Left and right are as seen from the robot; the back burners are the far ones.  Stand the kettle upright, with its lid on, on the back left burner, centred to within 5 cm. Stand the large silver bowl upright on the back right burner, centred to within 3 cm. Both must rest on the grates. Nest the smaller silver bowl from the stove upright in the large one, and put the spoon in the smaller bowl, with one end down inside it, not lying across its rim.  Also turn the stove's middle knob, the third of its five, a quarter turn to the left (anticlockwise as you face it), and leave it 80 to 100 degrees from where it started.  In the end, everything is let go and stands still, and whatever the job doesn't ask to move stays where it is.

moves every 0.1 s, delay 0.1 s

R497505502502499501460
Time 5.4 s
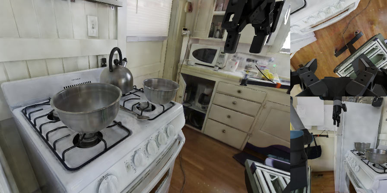C524 R552512333501600498590500544085

R494510503503498503460
R492514504504497504460
R493515503504497504460
R493515503505497503475
R493515503505497503487
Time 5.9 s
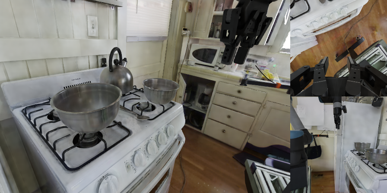C524 R549517335496600504588502547034

R493515503504497503500
R493515503504497503500
R493515502504496503500
R493516502505496503500
R493517503504496503500
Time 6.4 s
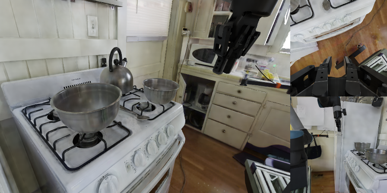C524 R545523337489599512585503552027

R493516503504497503500
R493515503504497503500
R493516502504497503500
R493517502504497503500
R493517502504497503500
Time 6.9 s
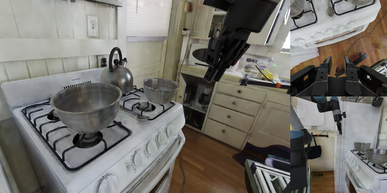C524 R541528339484597518583504555027

R493517503504497503500
R493517503504497503500
R494516502504497502500
R494516502504497502500
R493516502504497502500
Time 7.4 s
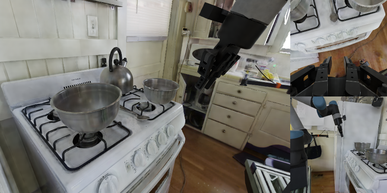C524 R538534341477594524580504559027

R493517503504496503500
R493517502504496503500
R493517502504496503500
R493517502504497503500
R494516502504497503500
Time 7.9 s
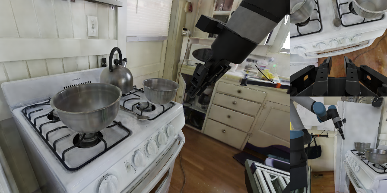C524 R534541343471591529577504564027

R495516502504497503500
R494517502504497503500
R494518502504497503500
R494518502504497503500
R494517501504497503500
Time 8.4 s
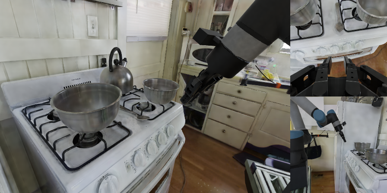C524 R531547345464587535574504567027

R494517501504497503500
R494517501503497503500
R495517501503498503500
R495518501504498503500
R496518500504498503500
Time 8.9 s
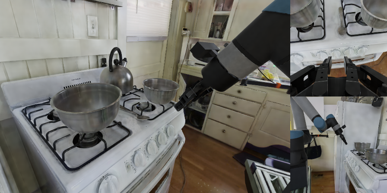C524 R527553346458582539571504570027

R496518500504497503500
R496518500504497503500
R496518501504498503500
R496518501504498503500
R497518501504498503500
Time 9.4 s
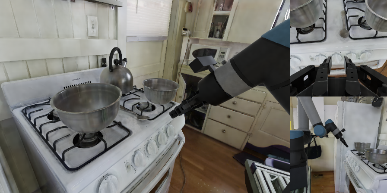C524 R525560347451576543568502573027

R497519500504498503500
R498518500504498503500
R497518500504498503500
R498518500504498503500
R497519500504498503500
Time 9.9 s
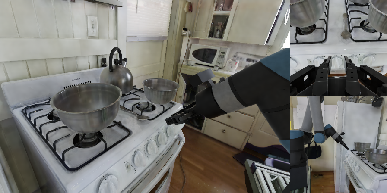C524 R522567348446569547566501575027

R498518499504498503500
R499514499503499502500
R499513499502499502500
R499514499503499502500
R498518499504498503500
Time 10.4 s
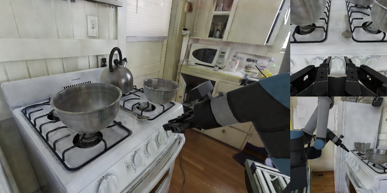C524 R521573349441564550565500576027

R499518499504499503500
R498518499504499503500
R499518500504499503500
R498518500504498504500
R499515499503499503500
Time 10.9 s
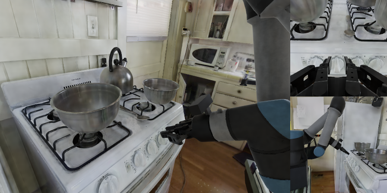C524 R520580349437556553563498578027

R499515499503499503500
R500515499503500502500
R501517499503499503500
R501516499503499503500
R501515499503499503500
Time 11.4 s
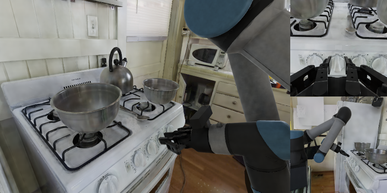C524 R519587349433550555562497578027

R500514499503500502500
R500512499502500502500
R500511498502500502500
R501510498
R501510499502500501500
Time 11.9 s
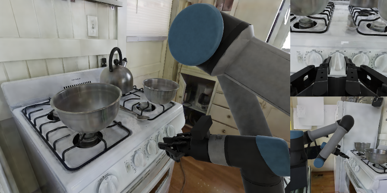C524 R519592349431544557562496578027

R501507499
R500506499501499501500
R501506499
R501507499501500501500
R501507499
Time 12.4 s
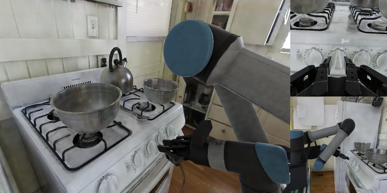C524 R519594349429542557561496579027

R500506499501500501500
R501506499
R501505499501499501500
R501505499
R501505499
